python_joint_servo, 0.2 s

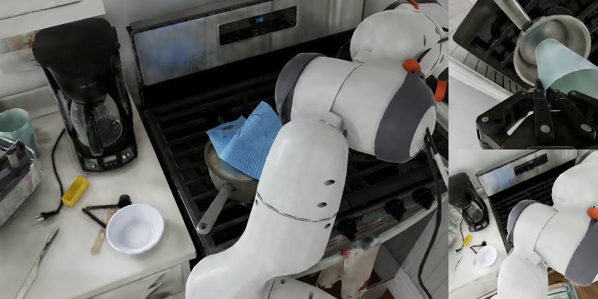R joints -34 27 -22 -93 30 130 -36, 476 -559 187, 32 -5 -95, 53 84 14, 5. Camera -243 115 969, 64 -14 -76, -22 -98 -1
arm.servo_j([-0.599, 0.474, -0.386, -1.628, 0.520, 2.264, -0.625])
arm.gripper.move(0.005)

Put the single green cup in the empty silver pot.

arm.servo_j([-0.598, 0.480, -0.376, -1.670, 0.541, 2.330, -0.655])
arm.gripper.move(0.000)
